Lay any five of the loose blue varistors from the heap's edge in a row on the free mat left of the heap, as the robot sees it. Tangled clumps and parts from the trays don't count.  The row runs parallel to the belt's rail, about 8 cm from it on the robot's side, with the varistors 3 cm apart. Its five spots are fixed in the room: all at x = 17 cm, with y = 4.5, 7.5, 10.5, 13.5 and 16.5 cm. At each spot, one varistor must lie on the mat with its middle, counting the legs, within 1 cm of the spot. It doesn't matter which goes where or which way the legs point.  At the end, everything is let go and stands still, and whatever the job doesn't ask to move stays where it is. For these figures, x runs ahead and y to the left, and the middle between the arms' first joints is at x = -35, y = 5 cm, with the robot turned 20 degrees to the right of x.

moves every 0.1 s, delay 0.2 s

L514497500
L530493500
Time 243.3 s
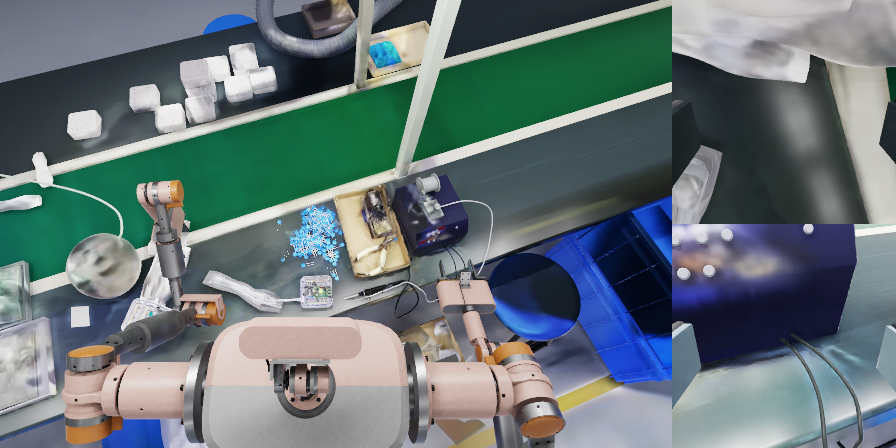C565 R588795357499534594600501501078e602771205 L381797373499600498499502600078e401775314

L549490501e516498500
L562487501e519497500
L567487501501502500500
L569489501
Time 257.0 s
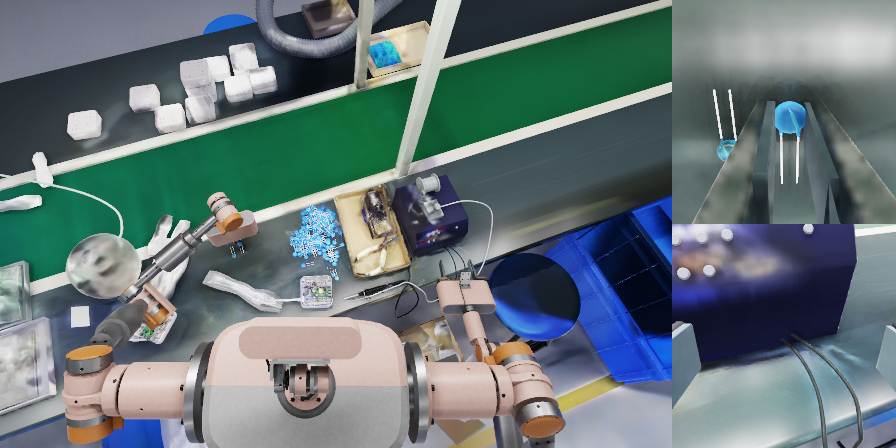C565 R588795357499534594600501501078e602771205 L421817379500600500594500534011e367767323

L500503500500500500509
L500501500500500500509
hold
hold
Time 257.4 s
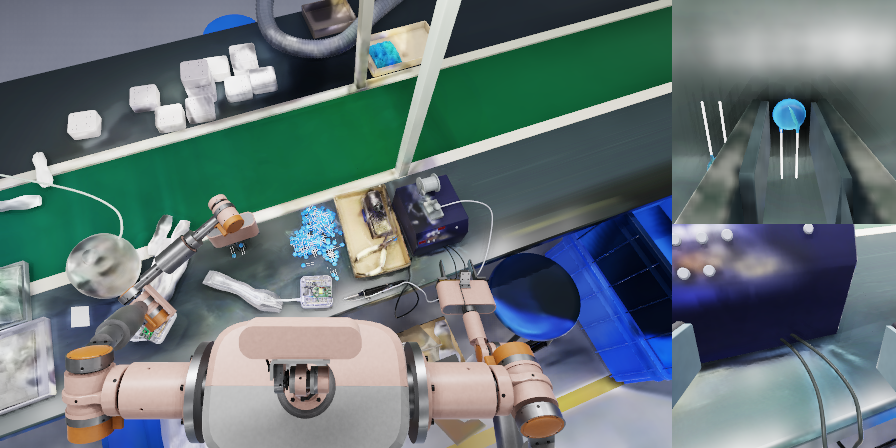C565 R588795357499534594600501501078e602771205 L421818379500600500594500534019e367768322

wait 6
L501487499500503500500
L502475499500507500500
L518474495500519500500
L532476491501529500500
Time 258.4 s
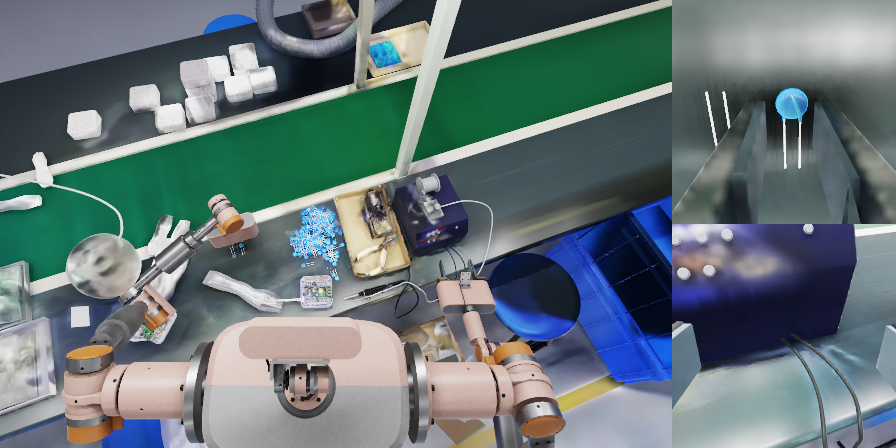C565 R588795357499534594600501501078e602771205 L422814378500600500596500529019e368766324

L541485487501531500500
L545494486500531500500
L545498484500532500506e533501506
L545499485500531500506e536504503
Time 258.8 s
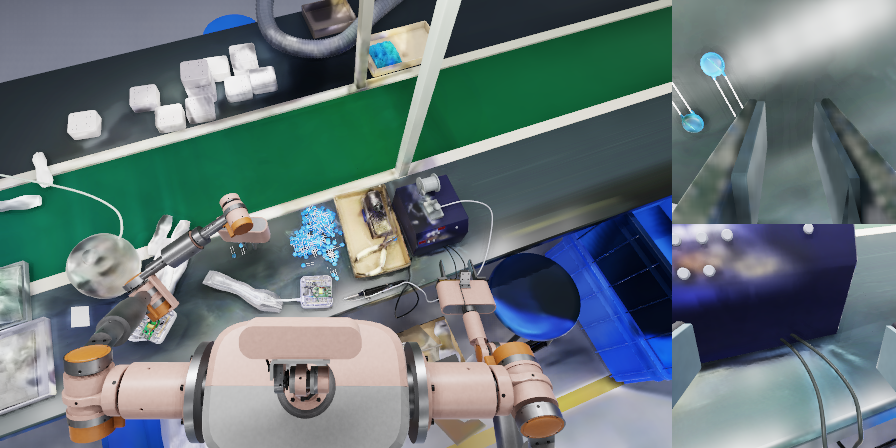C565 R588795357499534594600501501078e602771205 L436808373499600500599501484019e374763329

L547499485500531500500
L546500484500531500500
L545500485500531500500e536499502
L544500485500531500500e539501498
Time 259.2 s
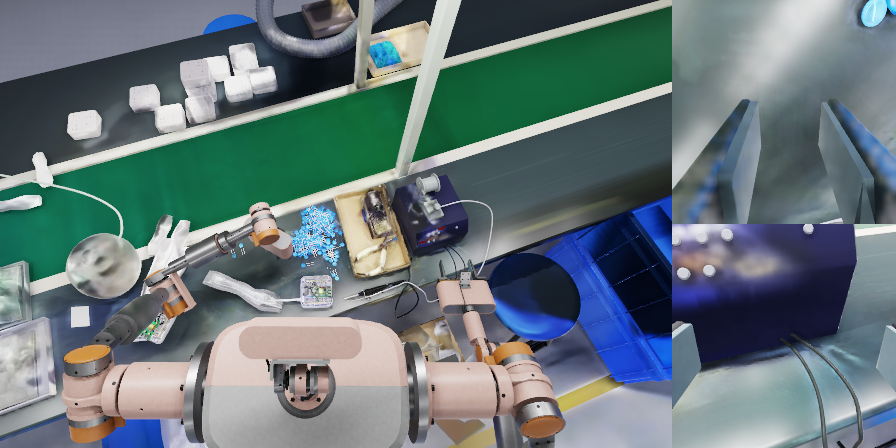C565 R588795357499534594600501501078e602771205 L455808367500600501580501440025e387762331

L537503488500524500500
L528508491500519500500
L514512496500510500500e514508490
L503516499e509515484
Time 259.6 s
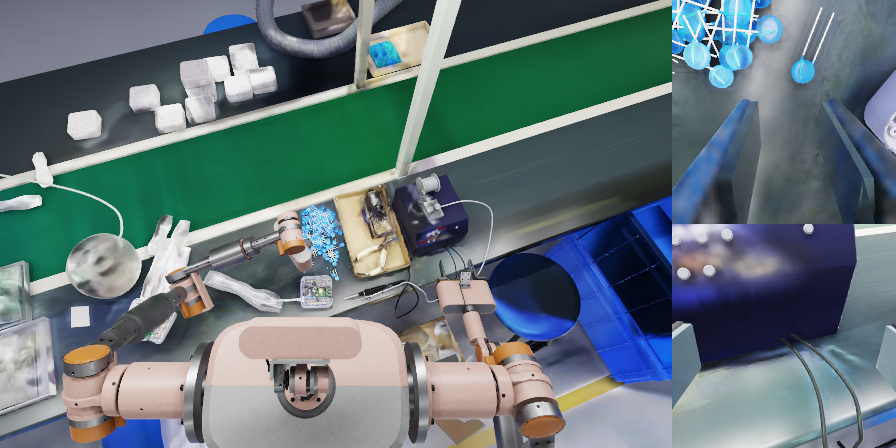C565 R588795357499534594600501501078e602771205 L471810361500600500550500414025e398762331

L501511498
L500503498
hold
hold
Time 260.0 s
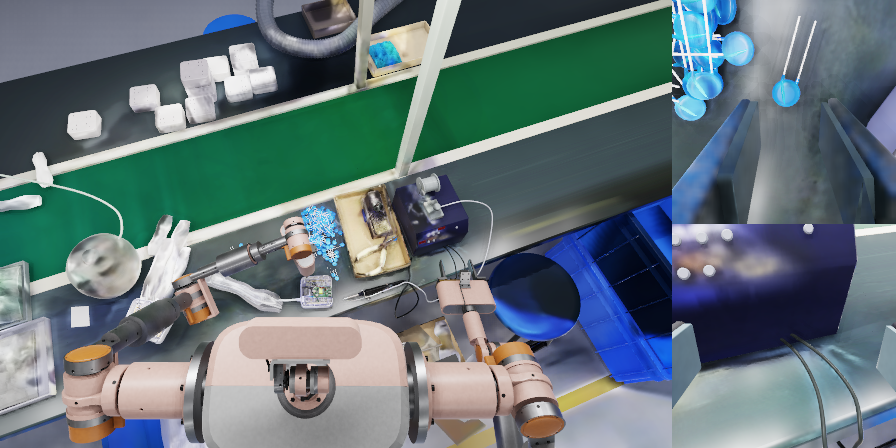C565 R588795357499534594600501501078e602771205 L471814361499600501549501413025e400765329

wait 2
L502509501500501500500
L503518502
L501514501
L500507499e507510489
L500503500500501500483e507509490
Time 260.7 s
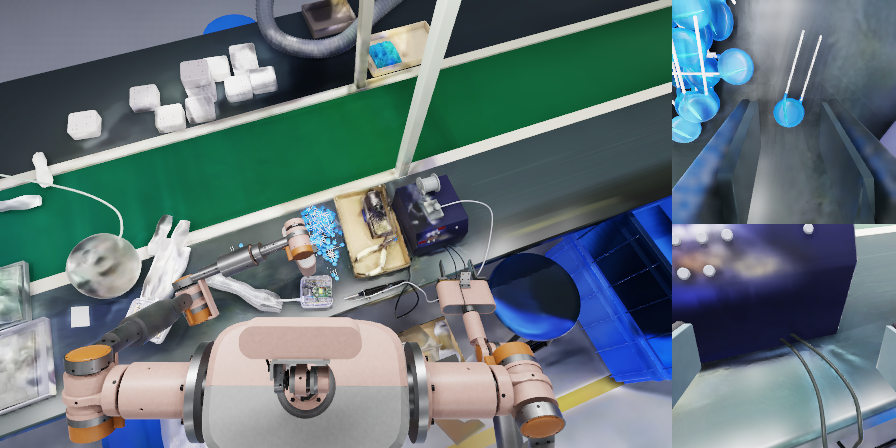C565 R588795357499534594600501501078e602771205 L472818362500600501548501412025e401766328

L501501499500500500483
hold
hold
hold
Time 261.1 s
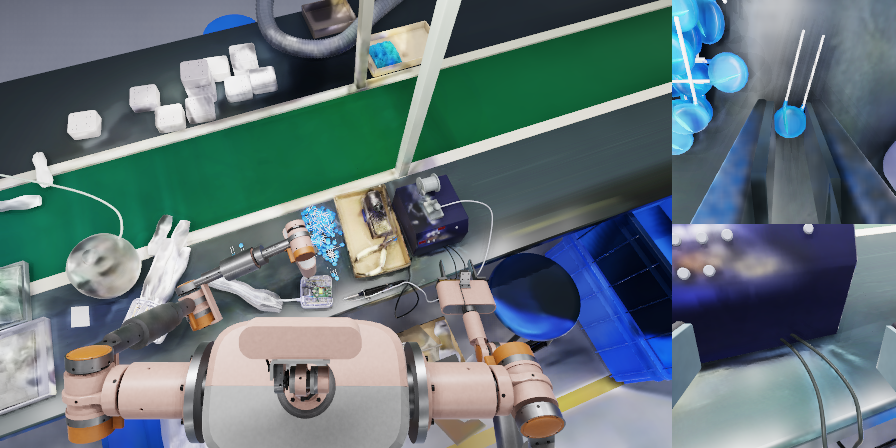C565 R588795357499534594600501501078e602771205 L472819362500600501547501412012e402767326

hold
L500492500500500500505
L500484500
L501476500
L501471500
L501482501
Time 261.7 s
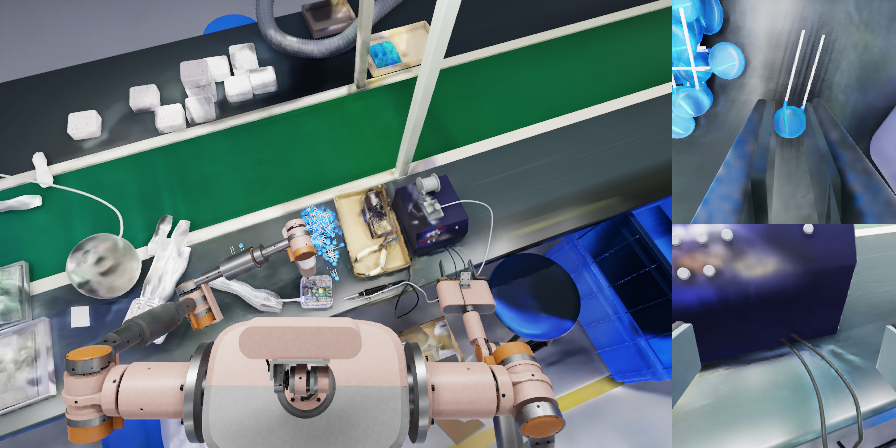C565 R588795357499534594600501501078e602771205 L471814361499600501547501412012e403767326

L501495501
Le502503497
hold
hold
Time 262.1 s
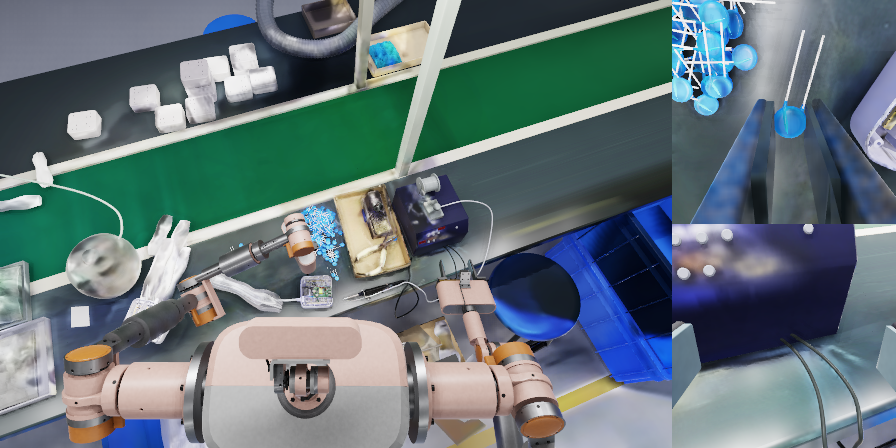C565 R588795357499534594600501501078e602771205 L472808362500600502547502412012e404765328

hold
hold
L489499503500488500500
L478497507500477500500
L473497509500472500500
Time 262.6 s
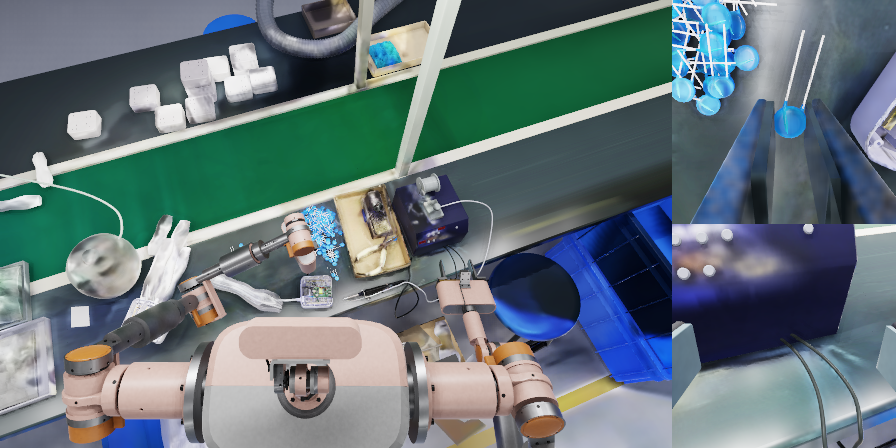C565 R588795357499534594600501501078e602771205 L471808362500600501554501416012e404766326

L470498509500470500500
L469499509500469499500
L469500509500469499500e481505496
L470500509500469500500e480503499
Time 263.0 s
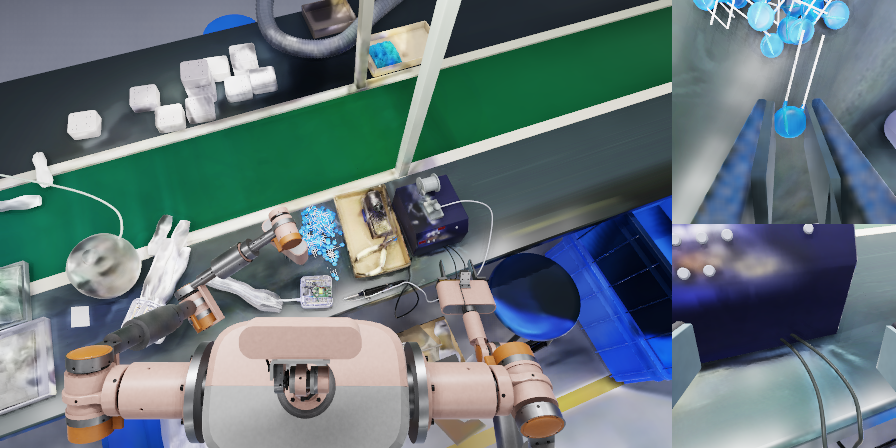C565 R588795357499534594600501501078e602771205 L459807366500600501585501448012e400770323

L468500510500469500500
L468500510500469500500
L469501510500469500500
L470504509500469500500e485504495
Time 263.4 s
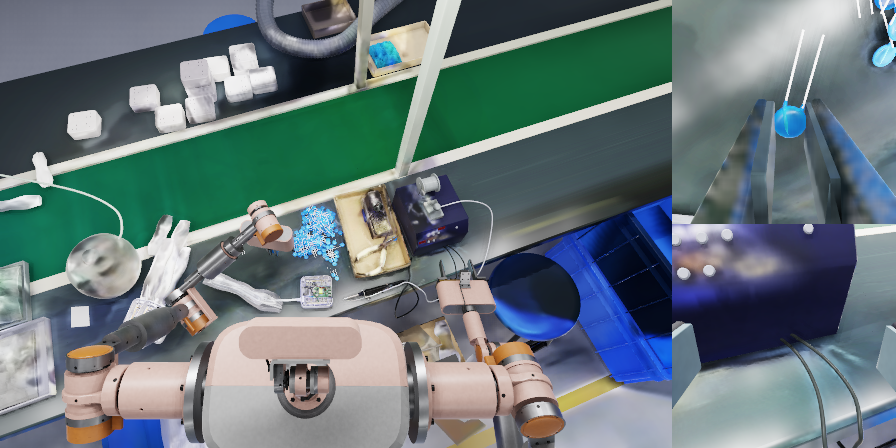C565 R588795357499534594600501501078e602771205 L446807370499600501600501493012e394772321

L470507509499469500500e482503496
L472514508500469500500
L477520507500469500500
L487522503499483500500
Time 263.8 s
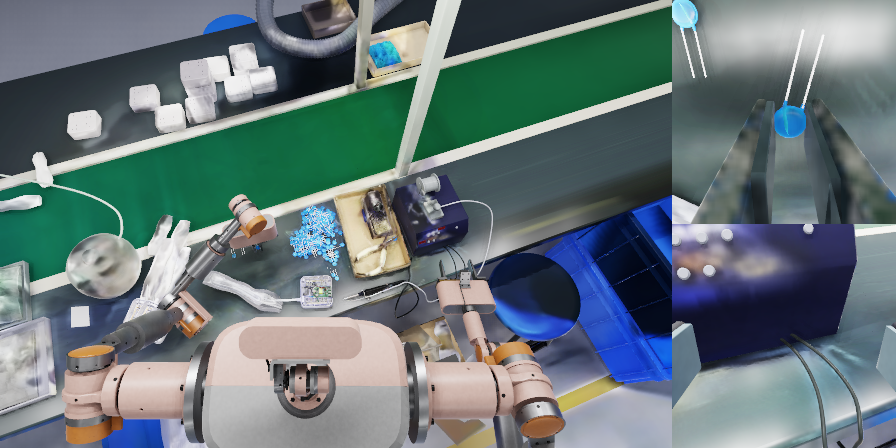C565 R588795357499534594600501501078e602771205 L434809374499600501591500541012e390774318

L496521500500496500500e487503495
L499514499e485500500
L497507499
L499503500500500500514
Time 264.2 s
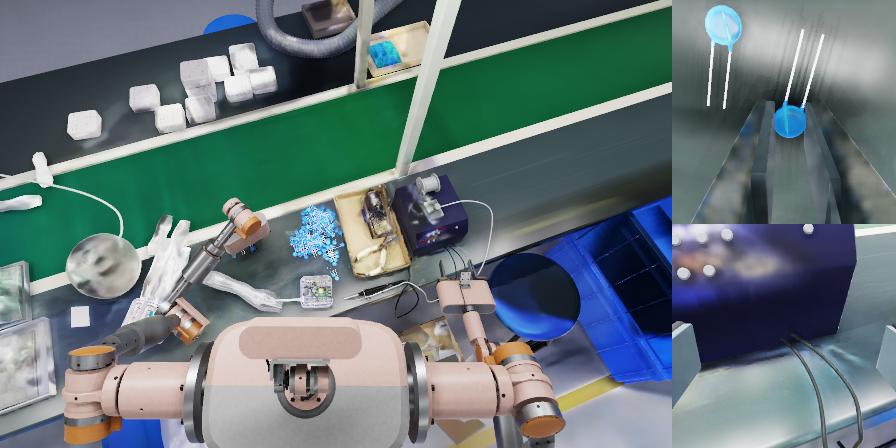C565 R588795357499534594600501501078e602771205 L431817375499600500584500555012e387777315

L500501500500500500508
hold
hold
hold
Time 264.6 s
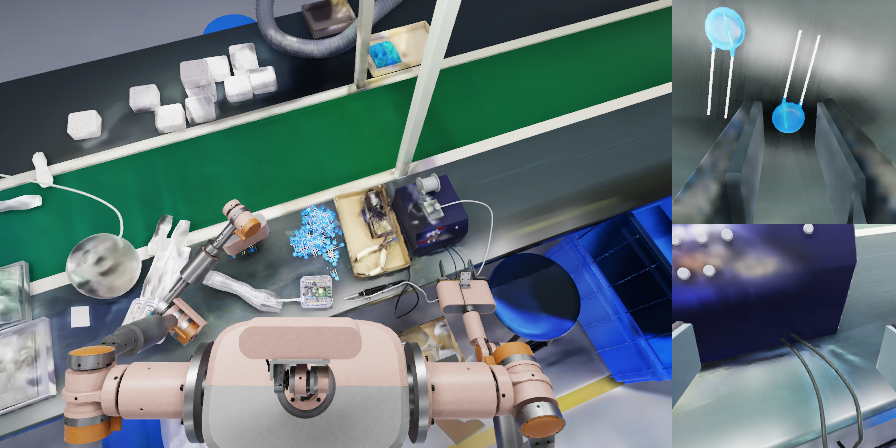C565 R588795357499534594600501501078e602771205 L430818375499600501584500554021e386777315

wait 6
L500488500
L500476500499499499500
L515468495499496499500
L530463492499494498500
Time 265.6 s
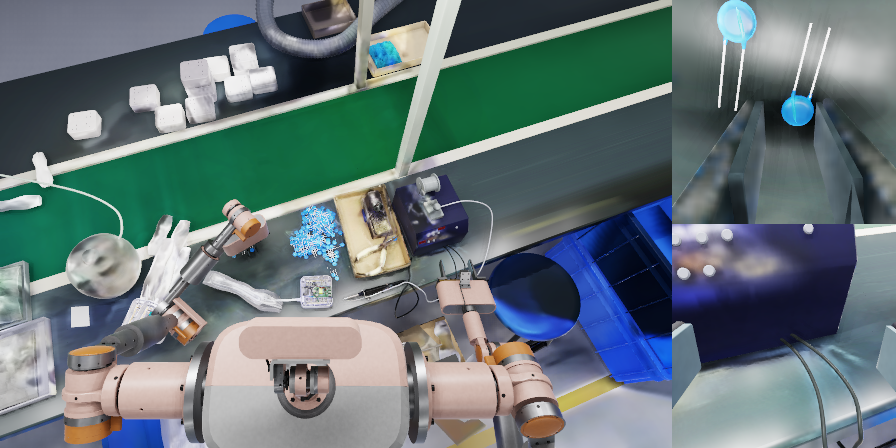C565 R588795357499534594600501501078e602771205 L429815374499600499584501555021e388776316

L546476486498494498500e527491511
L556490482498493498500e527493507
L559497481499495498500
L559499481499495498500
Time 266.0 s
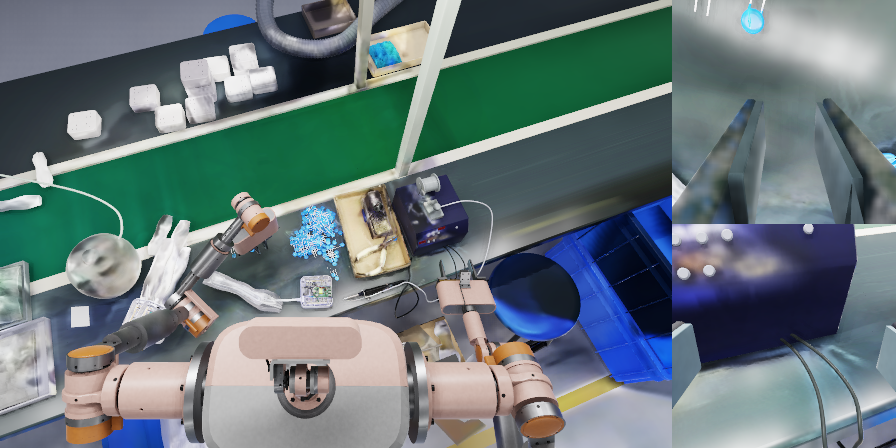C565 R588795357499534594600501501078e602771205 L446804369501600497576501565021e398773319

L559499480498494498500e532493501
L560499479498493498500e528490503
L559500479498494498500
L559499480498494498500
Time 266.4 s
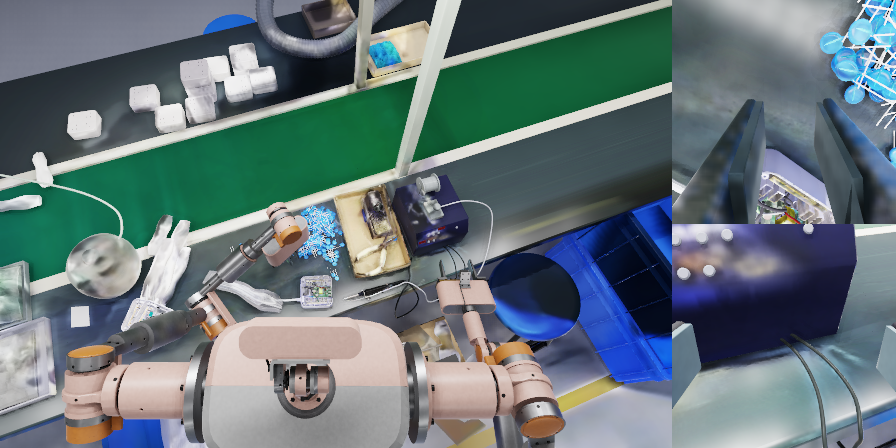C565 R588795357499534594600501501078e602771205 L471805361505600494569501573021e411769321

L553500482499495499500e506469531
L548501485499496499500
L535504489499497499500
L524507493500498500500
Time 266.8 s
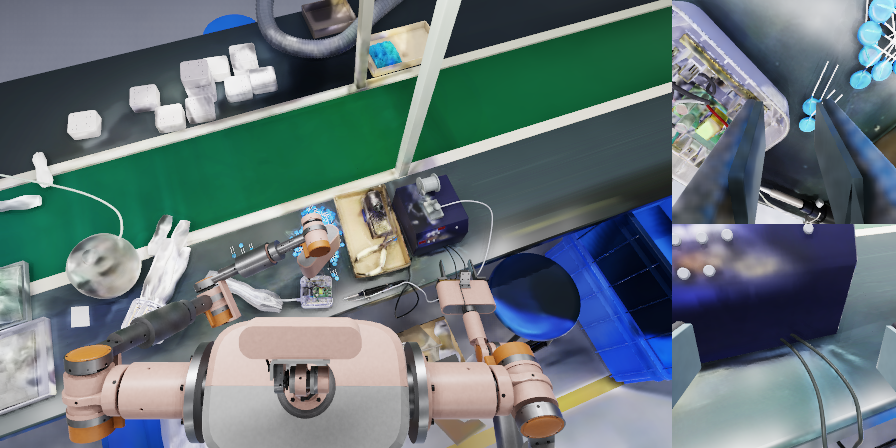C565 R588795357499534594600501501078e602771205 L495805352509599492561501580021e416760328

L513513496
L503516499
L501510499
L501503499
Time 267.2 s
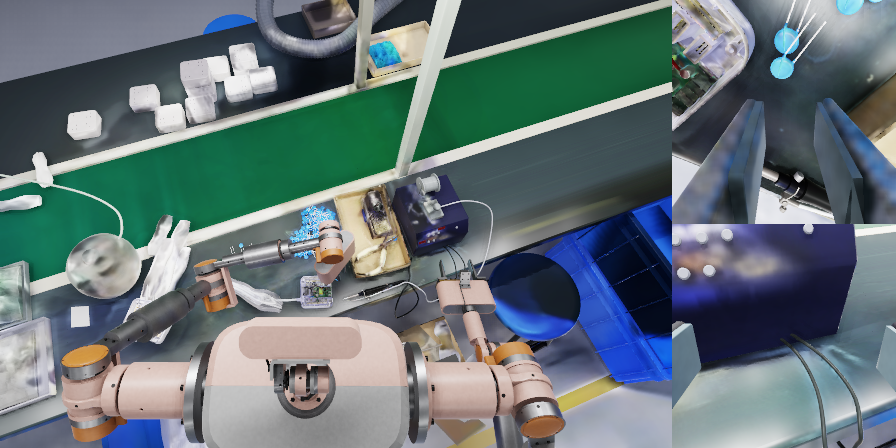C565 R588795357499534594600501501078e602771205 L502809351510599493559500581021e417753334

hold
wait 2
L499509500500498500500
L498517501500497500500
L499519500
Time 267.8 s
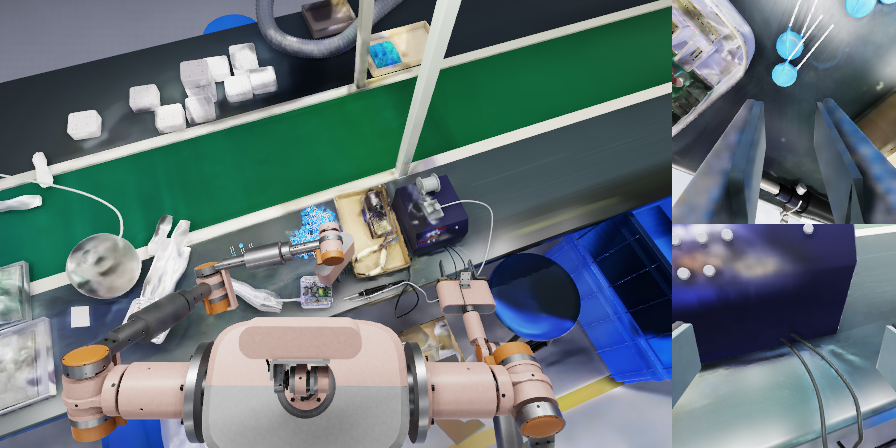C565 R588795357499534594600501501078e602771205 L502811351511599493559500581021e417755333

L500519499500498501500
L500512499
L500506499
L501503500
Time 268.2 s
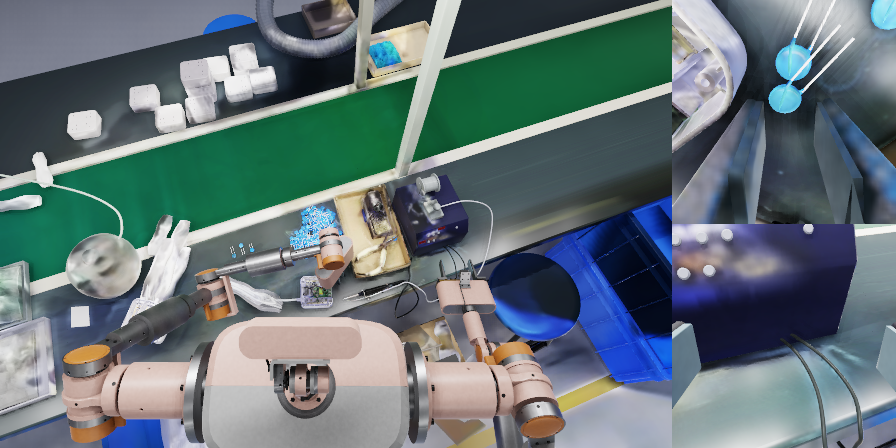C565 R588795357499534594600501501078e602771205 L501818351509599493556501583021e417758330

L500501500
hold
hold
L500500500500500500488
L500500500500500500488
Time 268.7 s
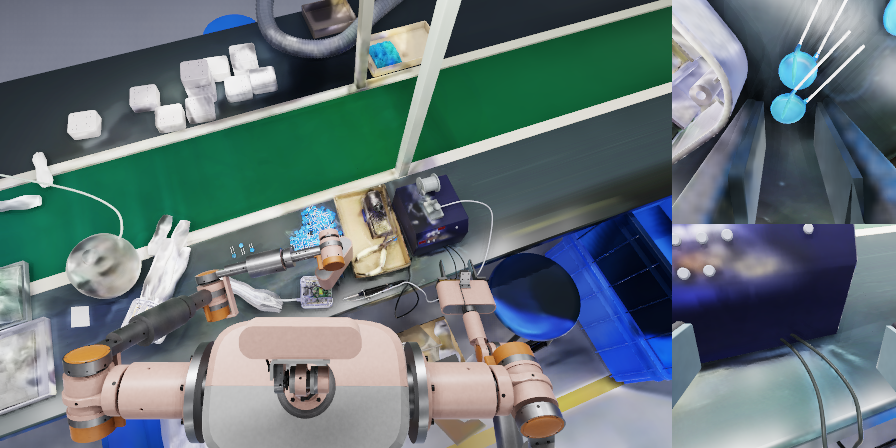C565 R588795357499534594600501501078e602771205 L501818351510599493556500583021e417759330

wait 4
L500495500
L499490501
L498483501
L498477501
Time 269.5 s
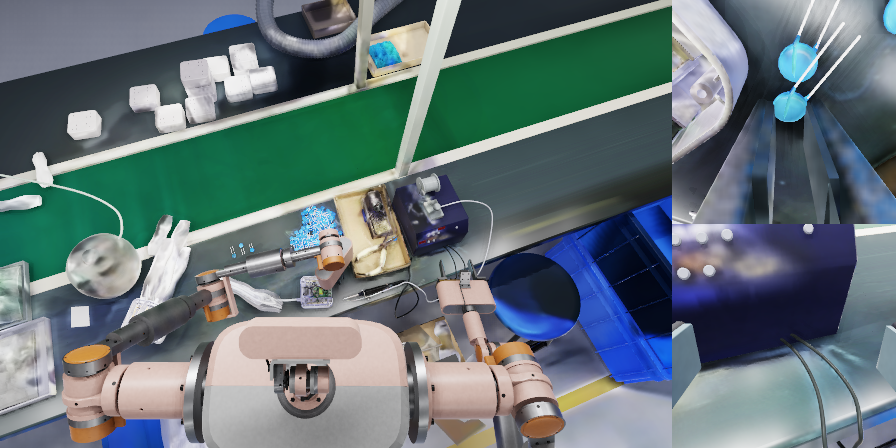C565 R588795357499534594600501501078e602771205 L501817350510599493556501583012e417758330

L499476502
L498477502
L499487501
L500496501
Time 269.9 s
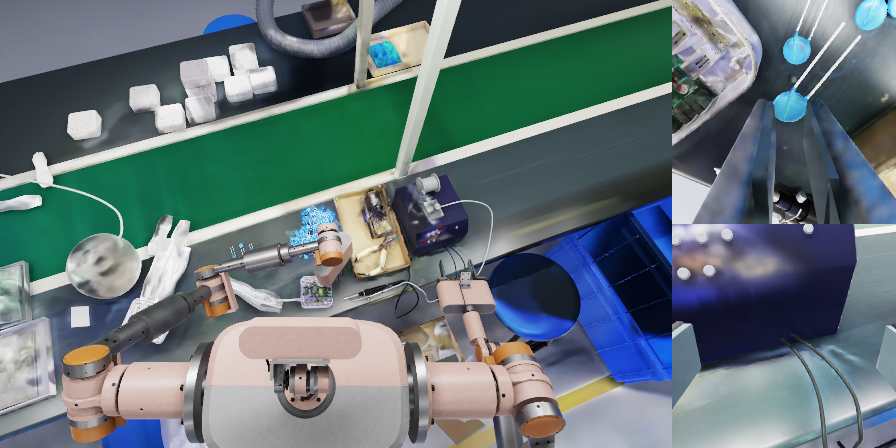C565 R588795357499534594600501501078e602771205 L500808351510599493556501583012e417756332

hold
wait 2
L488499504
L476499510
L459499517e472515496
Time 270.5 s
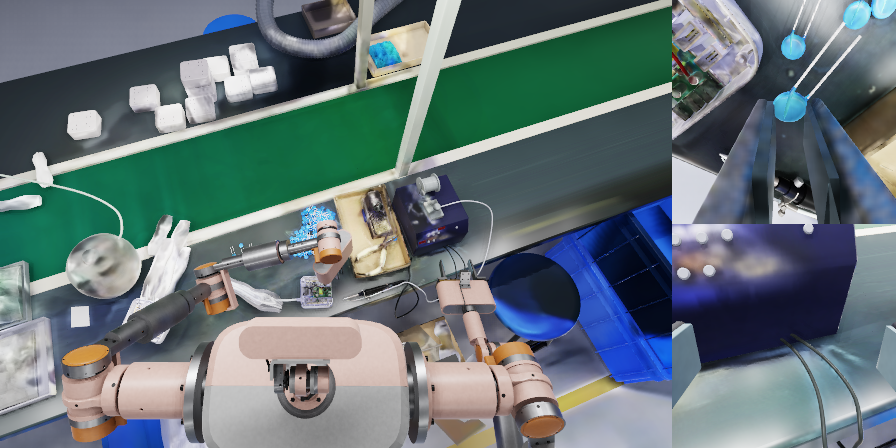C565 R588795357499534594600501501078e602771205 L500806351511599492556500583012e414756333

L447499522e464518494
L443499523
L440500524
L439500526
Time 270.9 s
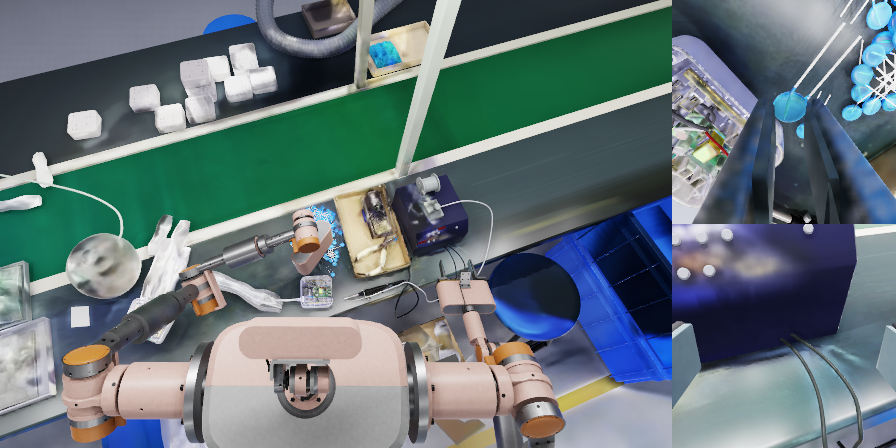C565 R588795357499534594600501501078e602771205 L480805360510599493557500582012e402759333

L439501526e461508493
L439503525e464509490
L440505524
L452516519
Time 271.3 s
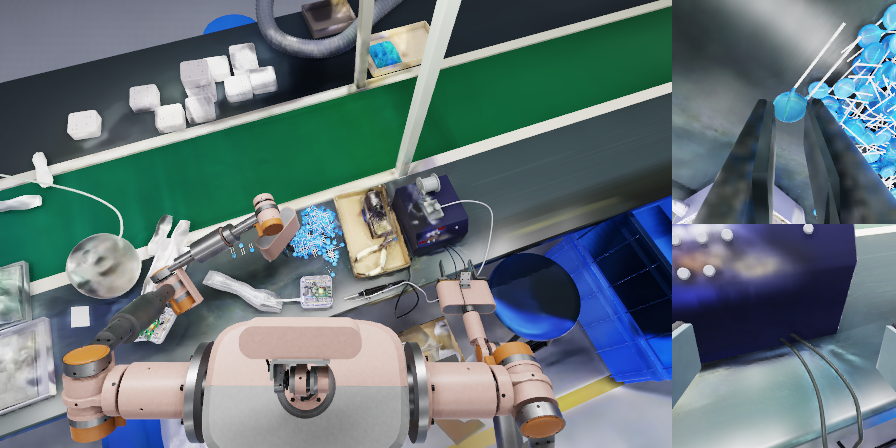C565 R588795357499534594600501501078e602771205 L455806371510599493557500582012e384761332

L463526515
L480528507
L493524502
L498515500
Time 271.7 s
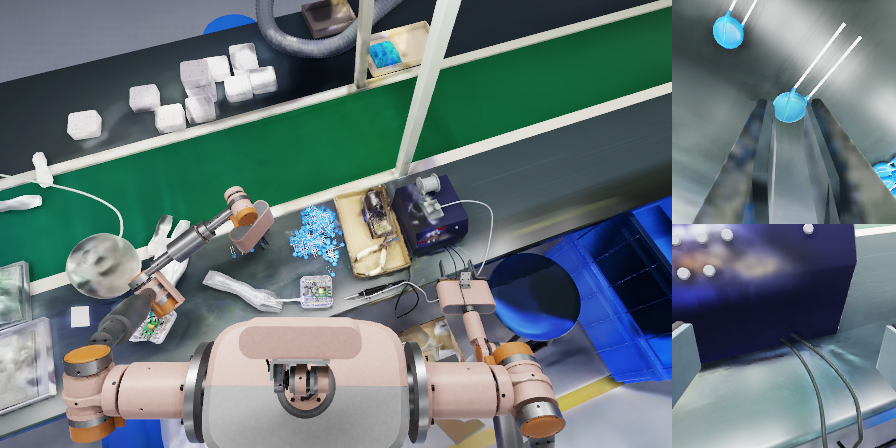C565 R588795357499534594600501501078e602771205 L439814377510599493556500583012e373763329

L499507499e503505495
L500502500500500500509e504504497
L501500500500500500509
hold
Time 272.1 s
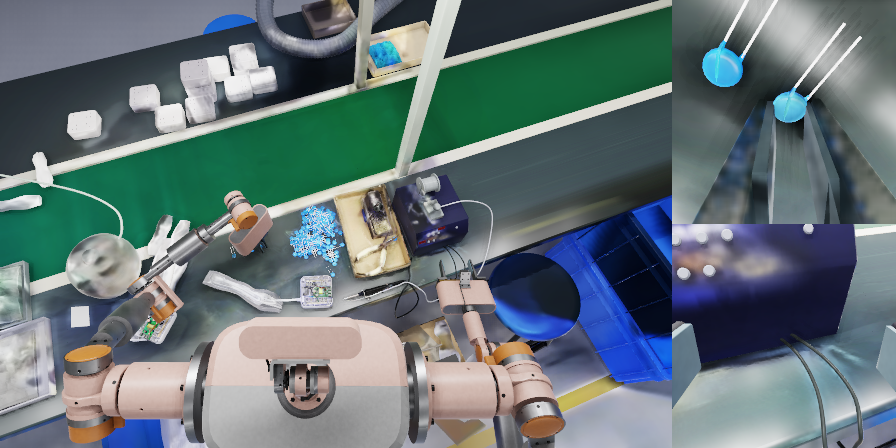C565 R588795357499534594600501501078e602771205 L438818377510599493556500583017e373764327

hold
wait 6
L500488500500501500500
L500477500500502500500
L515470495502508500500
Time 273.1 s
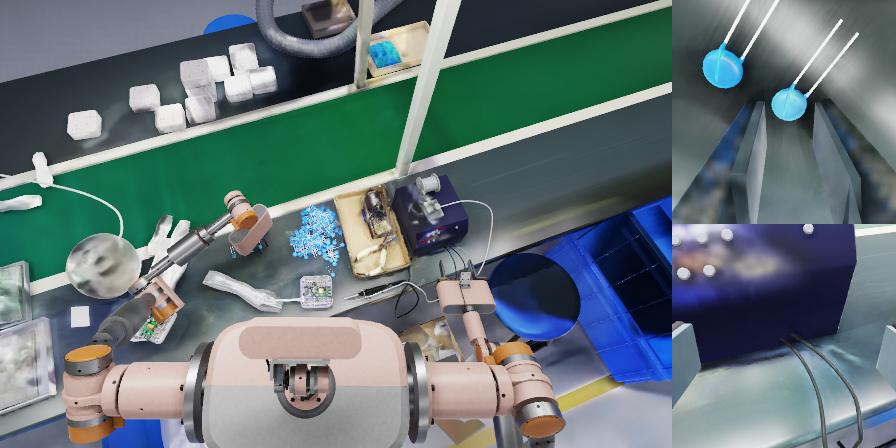C565 R588795357499534594600501501078e602771205 L438818376509599492556501583020e374764328

L529465491503513500500
L545477484503516500500
L554491481504516500500e542502503
L557497479504517500500e547504499
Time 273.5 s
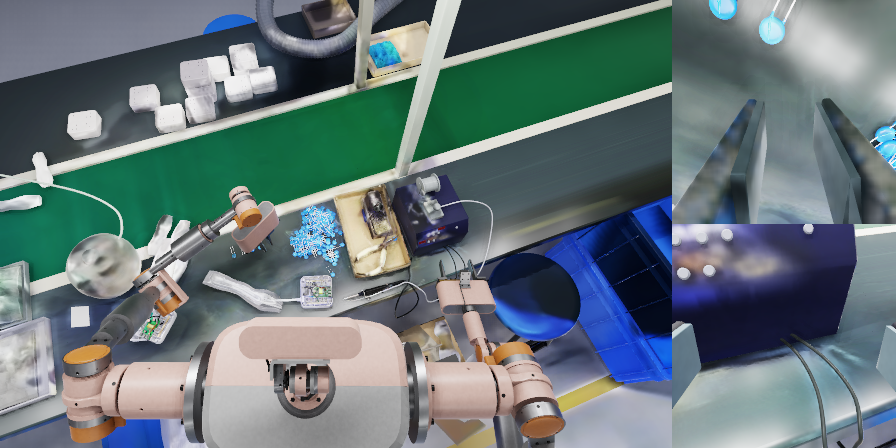C565 R588795357499534594600501501078e602771205 L448805374508600495569498573020e381761331

L558499478503516500500
L557499478503516501500
L557499479504516501500
L553499480504515500500e546498493
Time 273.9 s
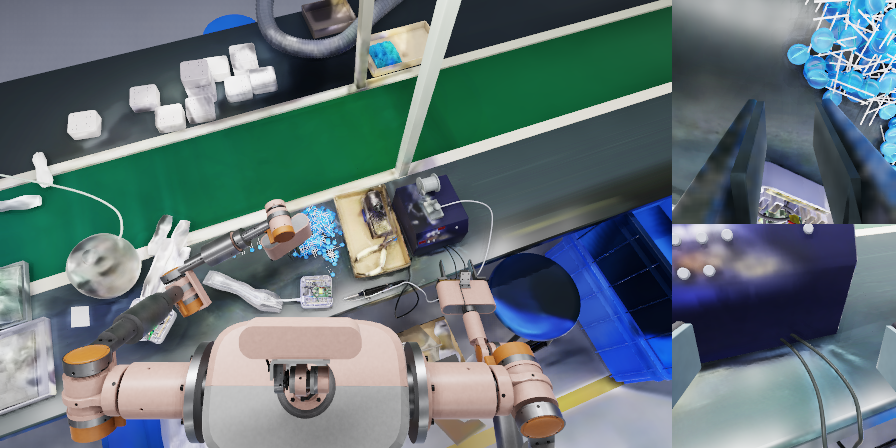C565 R588795357499534594600501501078e602771205 L472805364506600497584496553020e398761332

L549500481503514500500e544499489
L538504485502510500500
L527508490501508501500
L514513495501504501500
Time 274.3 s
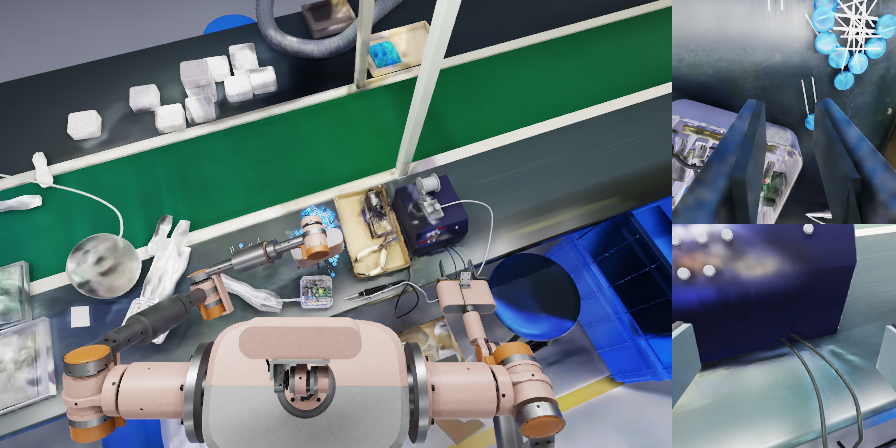C565 R588795357499534594600501501078e602771205 L493805357506600502593493535020e413759330

L504516499
L500510500
L499504500e501505495
L500501500e502504496
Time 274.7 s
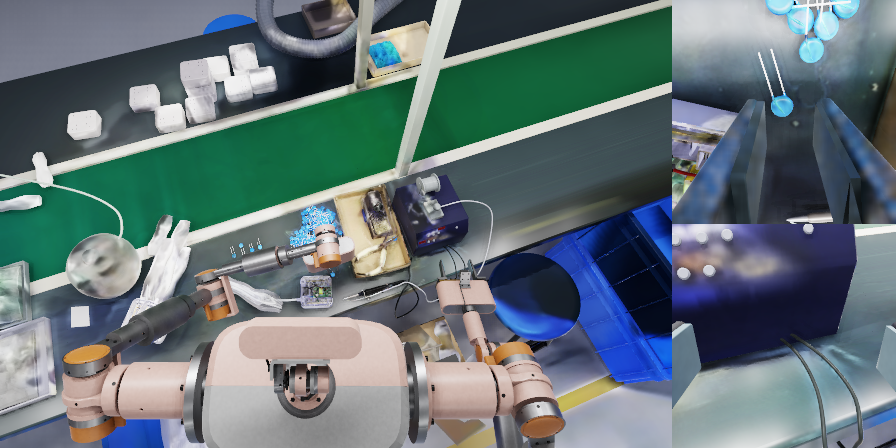C565 R588795357499534594600501501078e602771205 L496810356505600502595494532020e417759330

hold
hold
hold
L500501501499502500500
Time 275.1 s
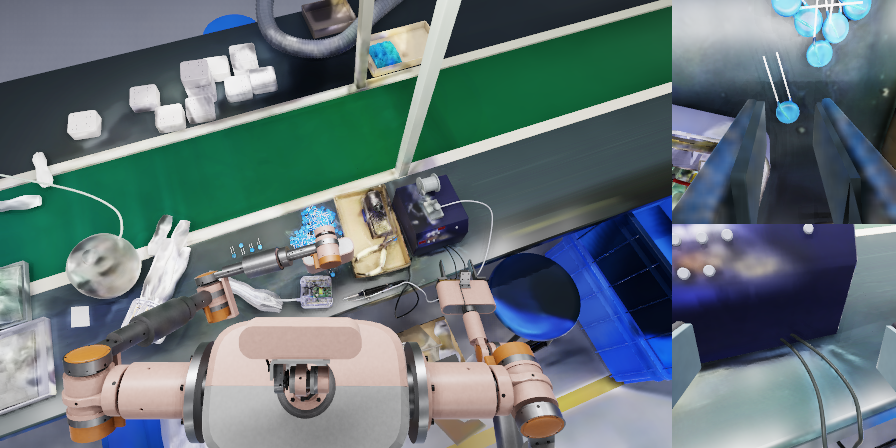C565 R588795357499534594600501501078e602771205 L495811356505600503595495532020e416759329

L499502502499505500500
L500509501
L501516500e501509491
L501516500e501510490
L501515499
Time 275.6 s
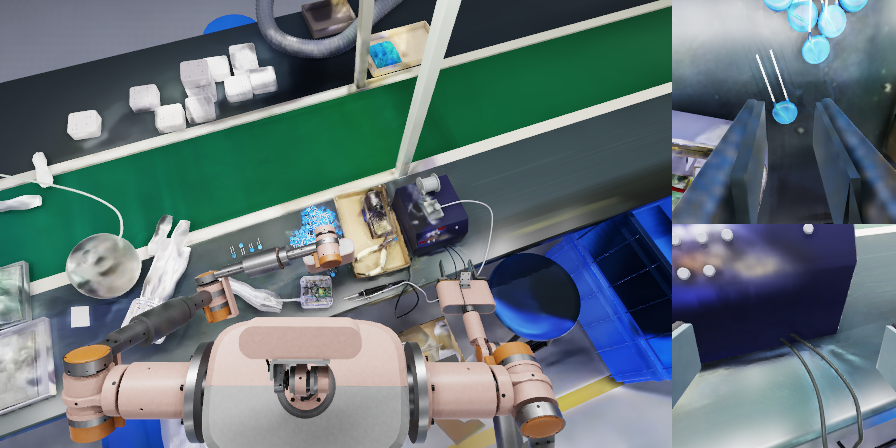C565 R588795357499534594600501501078e602771205 L495814357505600502596495528020e416760329

L500511499
L500507499
L500503500
hold
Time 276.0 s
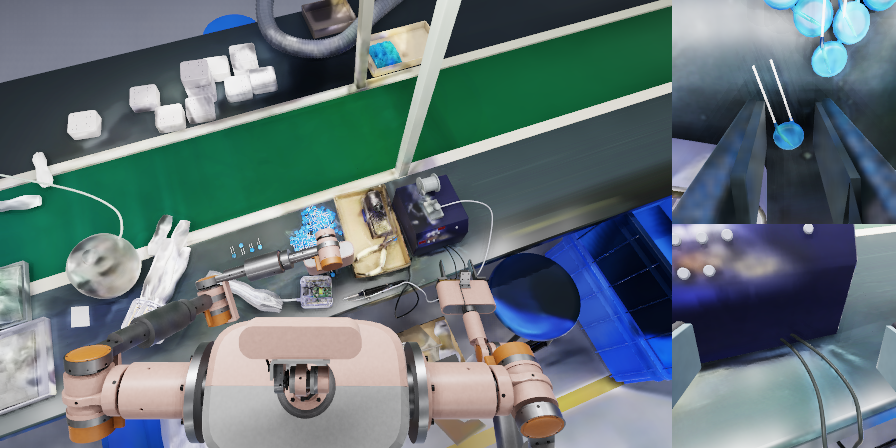C565 R588795357499534594600501501078e602771205 L496818356505600501596495528020e417762327

hold
hold
L500500500500500500488
L500500500500500500488
hold
